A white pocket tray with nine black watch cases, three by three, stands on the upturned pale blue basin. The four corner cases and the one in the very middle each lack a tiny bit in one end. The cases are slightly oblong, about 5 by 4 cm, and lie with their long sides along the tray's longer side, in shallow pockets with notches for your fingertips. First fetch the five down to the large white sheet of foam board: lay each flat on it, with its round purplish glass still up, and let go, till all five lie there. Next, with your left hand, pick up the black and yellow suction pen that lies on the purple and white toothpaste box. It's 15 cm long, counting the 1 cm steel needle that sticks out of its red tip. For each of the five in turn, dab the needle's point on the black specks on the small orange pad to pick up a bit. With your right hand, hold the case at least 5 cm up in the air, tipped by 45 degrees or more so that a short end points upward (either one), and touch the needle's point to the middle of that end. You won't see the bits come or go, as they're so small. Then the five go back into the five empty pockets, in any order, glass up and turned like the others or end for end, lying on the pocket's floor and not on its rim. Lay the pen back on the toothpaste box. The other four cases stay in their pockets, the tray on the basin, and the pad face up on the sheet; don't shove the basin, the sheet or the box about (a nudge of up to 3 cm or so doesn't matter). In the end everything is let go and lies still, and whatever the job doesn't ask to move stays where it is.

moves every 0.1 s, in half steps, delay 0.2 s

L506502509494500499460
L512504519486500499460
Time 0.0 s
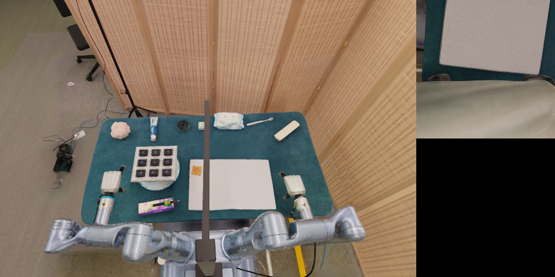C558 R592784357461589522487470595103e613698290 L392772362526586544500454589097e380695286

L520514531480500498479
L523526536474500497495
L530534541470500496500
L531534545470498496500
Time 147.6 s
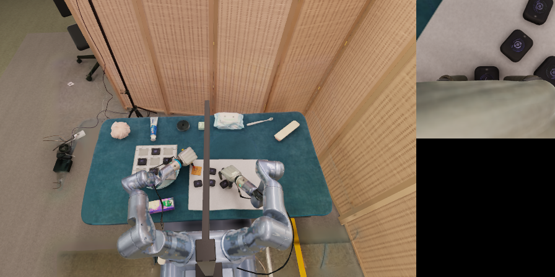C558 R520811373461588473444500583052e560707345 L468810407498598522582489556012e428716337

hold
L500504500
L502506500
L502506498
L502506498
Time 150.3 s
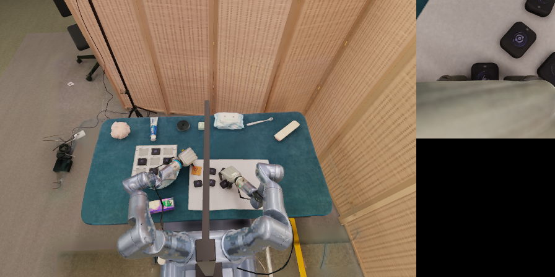C558 R520816373461588474444499583040e560712344 L468811407498598522582489556012e429718337

R500500500500500500489
R498500500500500500489
R498500500500500500489
R498500500
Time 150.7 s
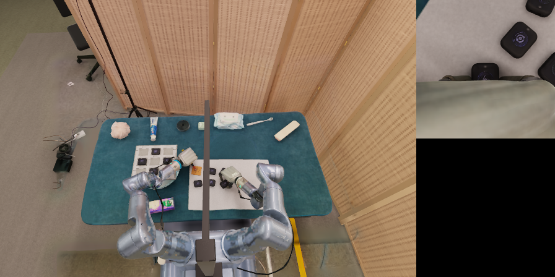C558 R520816373461588474443499582039e560712344 L468811407498598522582489556012e429718337

R498500500
R500500500
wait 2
R500492500 L500494500
R500484500 L500488500
R501470504501504504490 L502478502
R502462509501506506490 L505472503
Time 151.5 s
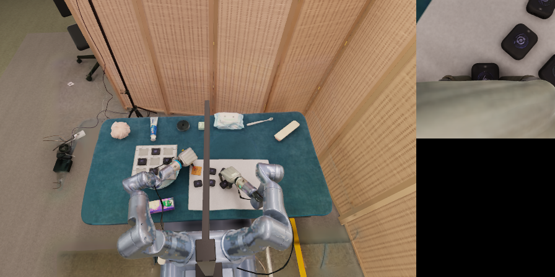C558 R520815373461588473443500582039e561711344 L468811406498598521582489556012e429717337

R501462515499512514490 L514466503503500497493
R500466520497520522490 L522464505503500495493
R504476521499524526490 L527464506504500493493
R503482523499526526490 L529466506504500493493
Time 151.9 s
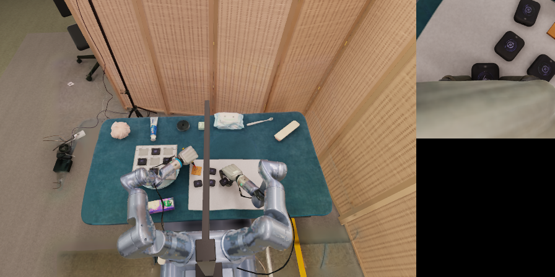C558 R520808375450583476451496587039e563708344 L471805407499597523582488556012e428712339

R503486523499526526490 L532470505504500493493
R501488523498526528490 L534470505504500493493
R503488523496526528490 L534470505504500493493
R502488521496526528490 L534470505504500493493
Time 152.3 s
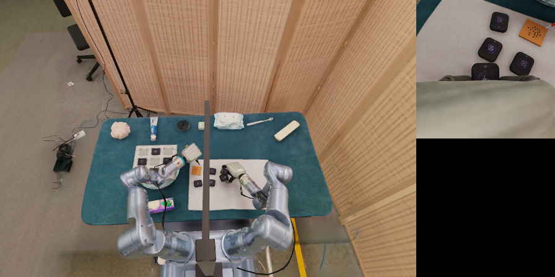C558 R520805379431571486469489595039e569712341 L477799408504597525581482555012e429709340

R503488523498526528490 L534470505502502492493
R504488521498526528490 L534472505502502492493
R503488523499526526490 L533472507504500493493
R503488523496526528490 L536472504504500493493
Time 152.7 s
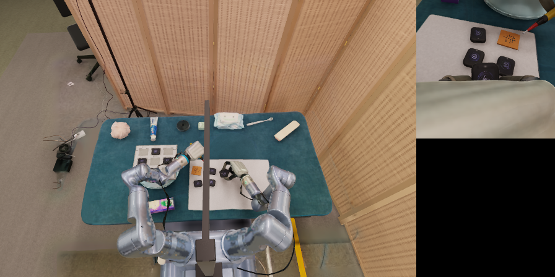C558 R520802384416555498489487599039e572717338 L484793409509596526581477554012e431707341

R503488523496526528490 L536470504504500493493
R505488524499526526490 L534472505504500493493
R504488521498526528490e511530478 L534472505504500493493
R504488521496526528490e511528478 L536474504504502493493
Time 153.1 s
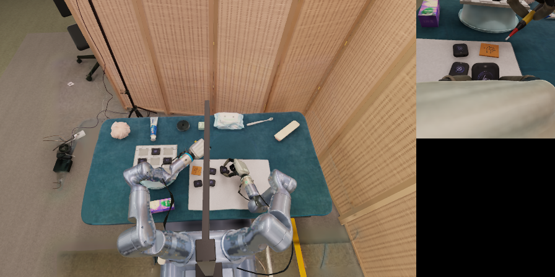C558 R520799388408537513510489599039e574722335 L491788410514595529580472554012e433706342

R501494513499516516490 L524484501501502494493
R502494511499514514490 L520490500501500496493
R503492513498516518490 L522490501503500497493
R505492515499516516490 L527488498
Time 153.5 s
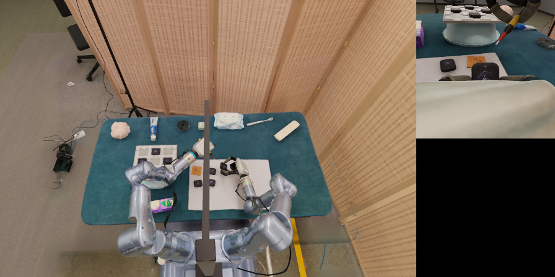C558 R520798391406524525524493597039e575726332 L496785410517594530579469553012e435705342

R504496509498510510490 L516494499501500496493
R505498507498508508490 L513498499
R505498505499508506490 L511502496
R503498505499506506490 L511500496
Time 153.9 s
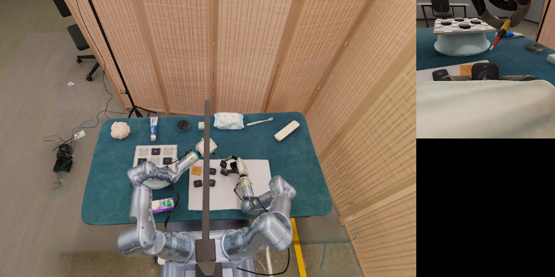C558 R520796393407516532532497595039e574728331 L500783410520593530579467552012e436705342

R503498505501506506490 L513500497
R503498505501506506490 L513500497
R503498505499506506490 L513502497
R503498505499506504490 L511500498
